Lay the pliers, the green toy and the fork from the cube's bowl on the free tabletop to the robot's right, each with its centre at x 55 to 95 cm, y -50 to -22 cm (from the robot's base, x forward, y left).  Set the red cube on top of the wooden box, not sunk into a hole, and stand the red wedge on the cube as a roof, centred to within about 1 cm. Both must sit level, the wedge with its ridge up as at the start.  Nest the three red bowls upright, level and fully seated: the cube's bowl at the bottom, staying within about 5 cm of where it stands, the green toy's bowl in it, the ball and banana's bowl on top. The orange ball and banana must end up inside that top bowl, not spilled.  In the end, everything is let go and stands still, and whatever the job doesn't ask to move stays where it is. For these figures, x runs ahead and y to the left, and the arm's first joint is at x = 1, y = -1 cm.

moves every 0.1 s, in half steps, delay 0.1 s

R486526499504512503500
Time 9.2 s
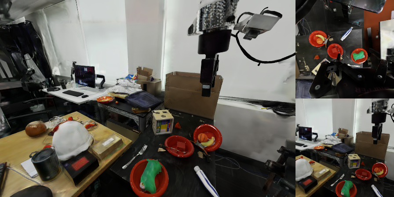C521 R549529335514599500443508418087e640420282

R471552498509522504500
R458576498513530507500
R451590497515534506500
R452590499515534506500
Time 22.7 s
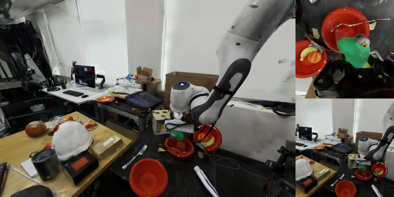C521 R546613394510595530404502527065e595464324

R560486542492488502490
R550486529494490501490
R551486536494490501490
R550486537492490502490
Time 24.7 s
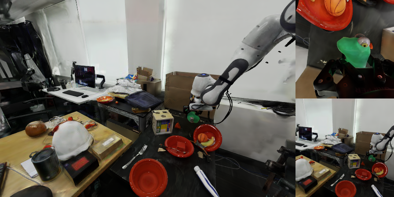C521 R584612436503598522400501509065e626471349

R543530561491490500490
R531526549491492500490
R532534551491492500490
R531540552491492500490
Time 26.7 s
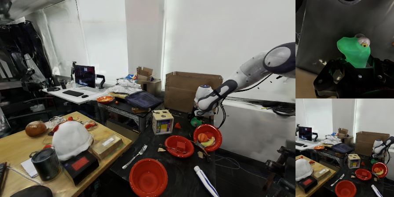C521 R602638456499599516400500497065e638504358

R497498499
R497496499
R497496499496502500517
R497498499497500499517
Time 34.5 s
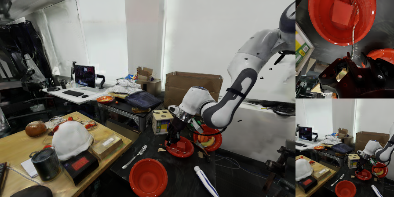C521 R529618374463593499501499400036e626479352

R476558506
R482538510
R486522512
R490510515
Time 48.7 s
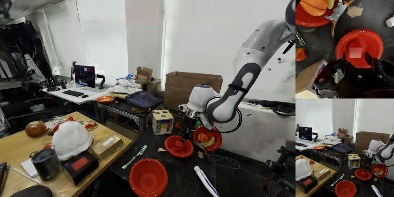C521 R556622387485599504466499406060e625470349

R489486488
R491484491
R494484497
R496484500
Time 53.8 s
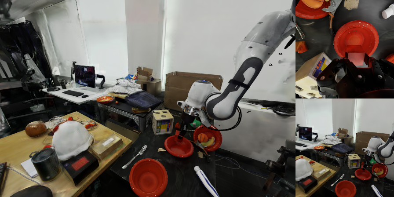C521 R550615387482598507465500406048e624466346

R510488492
R504496495
hold
R496506502
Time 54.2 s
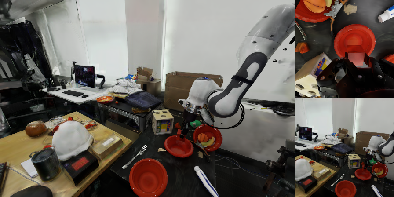C521 R553612385484598506466500406048e625462345

R495506503
R495504503
R495504503
R495504503
R495504503
R495504503
R495504503
R487482526500504500490
R479460548500508500490
R470430583500512500490
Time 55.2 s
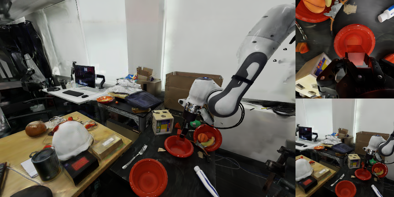C521 R552611386484598506465500406048e626462345

R466408605500516500490
R470412608502516499490
R472424600502516499490
R475440587501516497490
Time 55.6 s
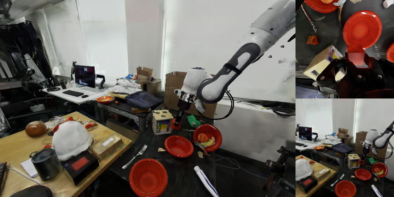C521 R546600401483598507457499410048e628461345

R480460563501512497490
R476478568501512497490
R472492577499514498490
R467502589499516498490
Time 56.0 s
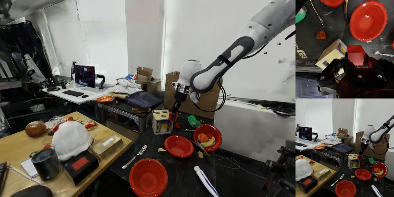C521 R543592411484598509451500413048e628462346

R468508579499512498490
R467512585502512499490
R465514590501512497490
R466512596501512497490
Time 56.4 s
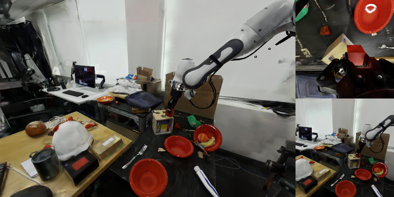C521 R540591420484598509446499416048e626467348

R466512596503512496490
R468514591504510498490
R473516579504510498490
R478526564504508498490
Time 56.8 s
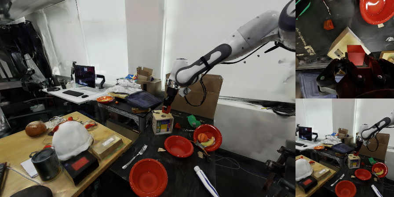C521 R536591432485598509441498419048e622476350

R484532550503506496490
R490534540
R493530533
R496526525
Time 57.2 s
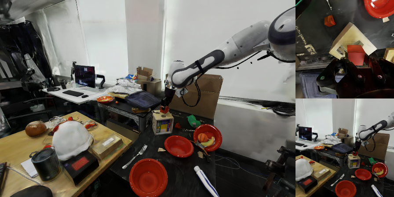C521 R533595438485598509438498421048e618485351

R500522521
R501522515
R502522512
R504520511
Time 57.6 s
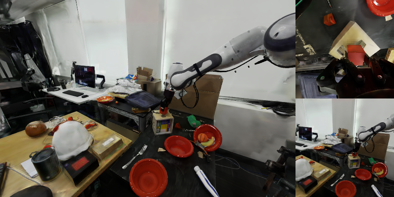C521 R532598440485598509438498421048e617490351

R504514511
R504508511
R504504511
R504502511
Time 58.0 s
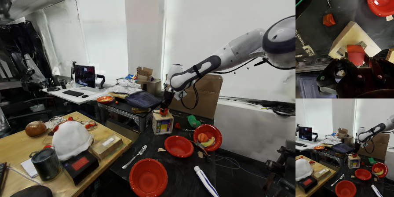C521 R532600440485598509438498421048e616491351

R502502508504502498530
R501502506502502499530
R501502502500502500530
R501502502500502500523
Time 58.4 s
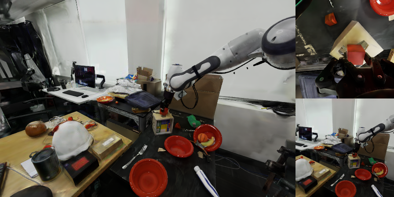C521 R533600441486598511438500421059e615492351

R502504499500502500514
hold
hold
hold
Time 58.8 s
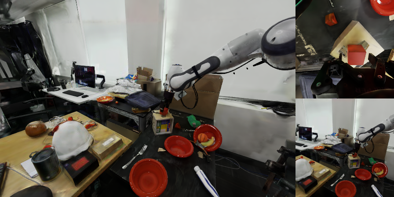C521 R533600441486598511438500422078e615492351

hold
hold
hold
hold
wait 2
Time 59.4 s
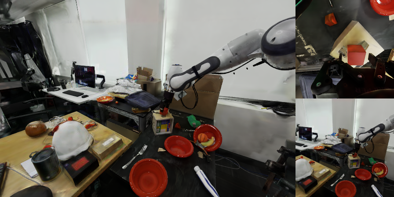C521 R533601441486598511438500422078e615492351

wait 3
R503472496
R506446494
R535444497501492502500
R565452498499484503500
R583468498497480504500
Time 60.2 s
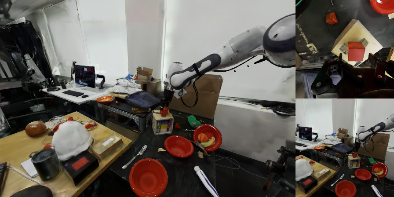C521 R533597442486598512437501422078e616490350

R594494496498476505500
R592514493498474508500
R587528489498470508500
R559520483498476505500
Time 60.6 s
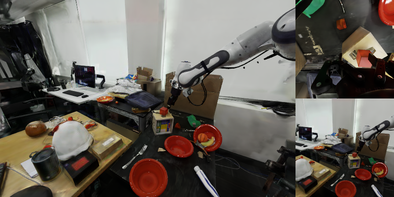C521 R547597445483598511444500417078e625484353

R550526486499478507500
R542536489499476507500
R545548491500474509500
R534540495500480509500
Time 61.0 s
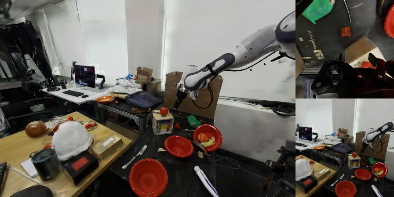C521 R557603445481598508452498412078e632484355

R529548498500482509500
R522548499502482508500
R516548500502482508500
R514544504502484508500
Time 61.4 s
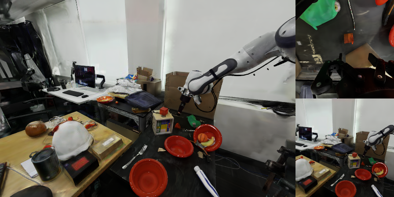C521 R564611444479598507457497410078e636488357

R510536506502486508500
R506526511502488508500
R501520513504488507500
R496516514504490507500
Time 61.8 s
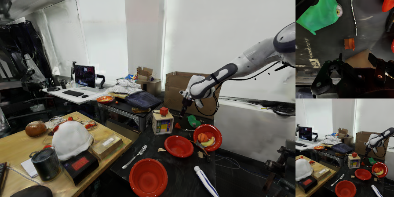C521 R568617443478597505461496408078e638491358

R496514514504490507500
R496512514504490507500
R498512513504490507500
R499512514504490507500
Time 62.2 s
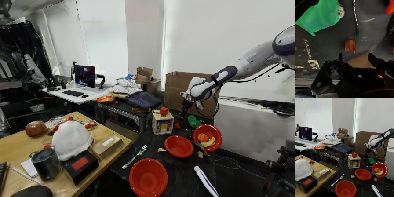C521 R569620443477597505463496407078e639494358

R496508514504492507500
R492502514503492505500
R489498513503494505500
R489496513503494505500
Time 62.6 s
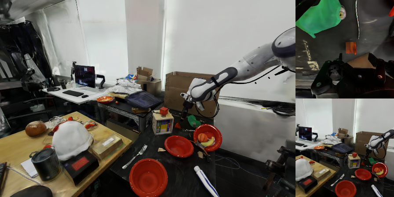C521 R570622444477597505464496407078e640495359

R491496512503494505500
R492496511503494505500
R493498508502494504500
R498500505
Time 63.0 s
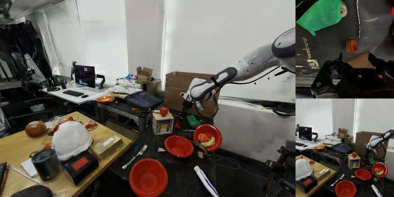C521 R569622444475597505465496406078e640496359

hold
hold
hold
hold
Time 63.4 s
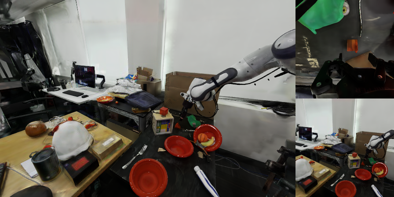C521 R568622445474596505467496406078e641497359

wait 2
R494518501
R487540505499502498500
R479562507
R474580510
R474582510
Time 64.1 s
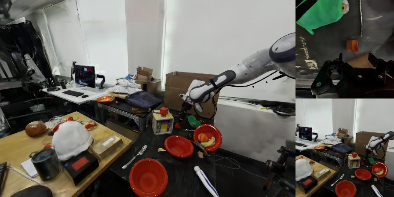C521 R567626445474596505467495406078e639502359

R479576512
R486562512
R490548510
R494530510
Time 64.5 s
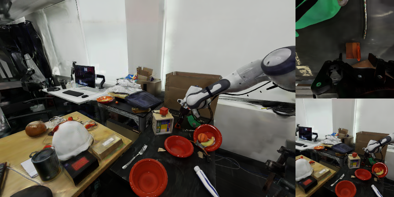C521 R564637445473596504467495406078e635512357

R496516509
R498506508
R499500507
R500500504501502497460
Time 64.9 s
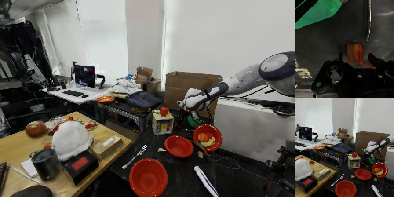C521 R563639446474596505467496406078e633517356

R499500503499502498460
R497502499499502498460
R497502499500502500460
R499500498500502500460
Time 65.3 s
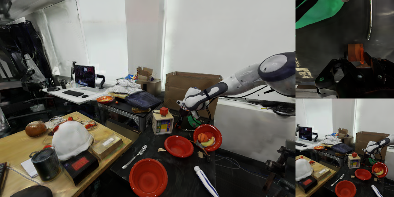C521 R563639446474597506466496406051e632517356

R502500499500502500460
R502500499500500500460
R502500499500500500460
R502500499500500500460
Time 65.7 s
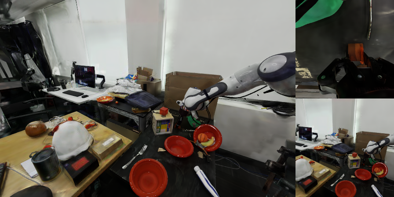C521 R563639446474597506466496406043e632517356

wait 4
R503482496
R503464494
R505438493
R504414491
R505392488
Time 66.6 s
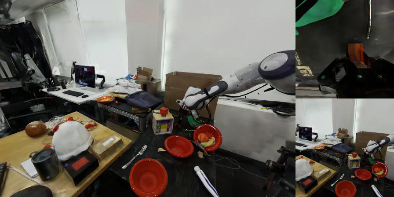C521 R563636447475597506467497406043e633513356

R505378484
R505388479
R504404475
R502436471
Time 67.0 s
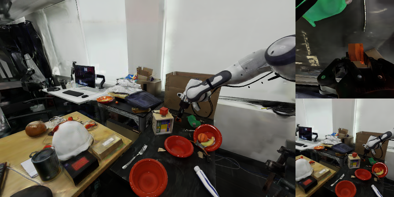C521 R563622449475597507466498406043e635502358

R501464472
R497480474
R495486478e504472498
R493486483
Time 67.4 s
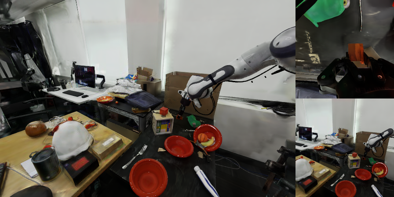C521 R565618447475597506466497406043e637495358

R493484488
R496484493
R497488495
R501494497
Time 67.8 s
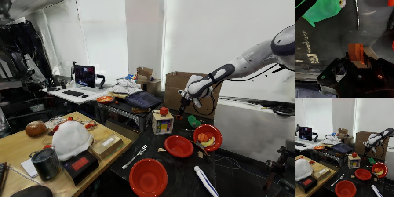C521 R564616445474597505466496406043e637493358

hold
hold
hold
R496502502
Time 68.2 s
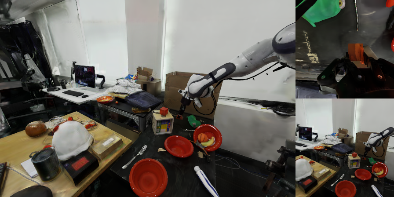C521 R564615445475597505466496406043e637492358

R496502502
R496502502
R496502502
R496502502
R496502502
R492474502500504500490
R488448502500508500490
R479406500500514500490
R475374496500516500490
R464356488499520498490
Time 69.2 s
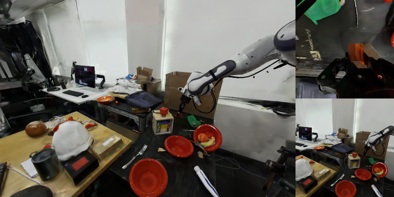C521 R563611446474596507463497407043e637490358

R457354480496522497490
R442390473494524494490
R431428470494522494490
R428462473494520494490
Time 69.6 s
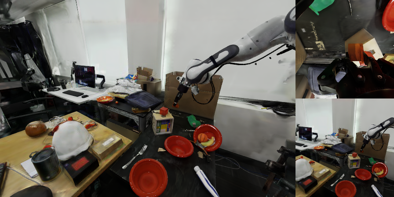C521 R554590448472595512453497412043e635477354

R426488477494520494490
R427496488494518494490
R442498498496514493490
R443502504497514495490
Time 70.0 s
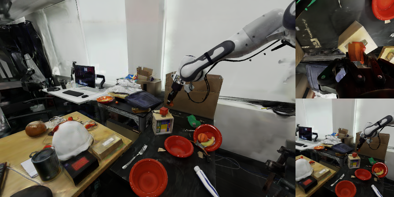C521 R541585443474596513445496417043e627475351

R449506507497512495490
R459512509498510496490
R471522509498508496490
R482530508496506497490
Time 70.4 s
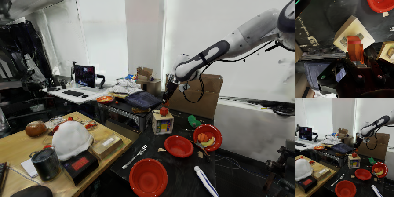C521 R533584442475596514441497419043e621477350

R489534508495506496490
R490532508497504495490
R493530508498504496490
R496528505
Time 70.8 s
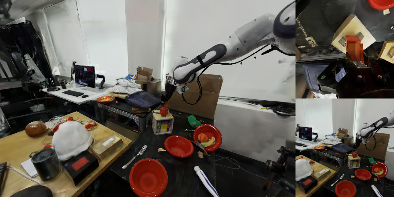C521 R531587442476596514440496420043e619480350

R498526505
R499526507
R499522510
R496516509
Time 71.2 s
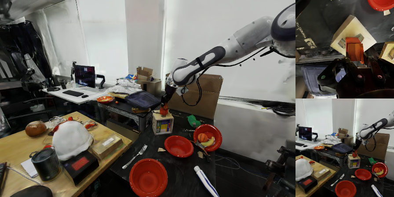C521 R531590442476596513439496421043e619482350

R494512510
R494510510
R494508510
R496510509
